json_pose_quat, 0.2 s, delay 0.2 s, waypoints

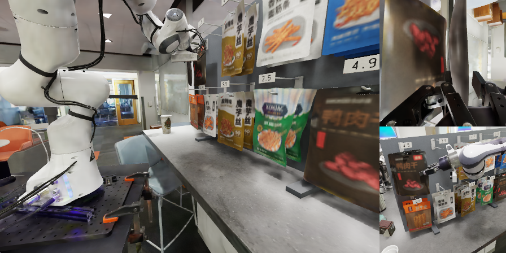R 451 481 517, 26 91 -31, -96 28 0, 34. Camera 316 -531 291, 13 97 -19, 99 -14 -3
{"arm": {"position": [0.451, 0.481, 0.517], "rotation": [0.468, -0.487, 0.648, 0.353], "gripper": 0.034}}

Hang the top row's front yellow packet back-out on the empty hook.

{"arm": {"position": [0.453, 0.474, 0.591], "rotation": [0.423, -0.504, 0.688, 0.308]}}
